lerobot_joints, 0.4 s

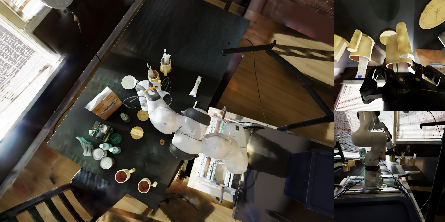R joints 18 40 -33 -113 141 169 -119, 624 -228 136, 62 -24 -74, 35 94 -1, 81. Camera 321 139 1337, 8 -23 -97, -95 -32 0
{"j1.pos": 17.5, "j2.pos": 40.0, "j3.pos": -32.6, "j4.pos": -112.7, "j5.pos": 141.0, "j6.pos": 169.1, "j7.pos": -118.7, "grip.pos": 92}

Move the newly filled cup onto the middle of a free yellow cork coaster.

{"j1.pos": 12.4, "j2.pos": 47.1, "j3.pos": -31.0, "j4.pos": -106.0, "j5.pos": 138.7, "j6.pos": 167.5, "j7.pos": -114.1, "grip.pos": 46}
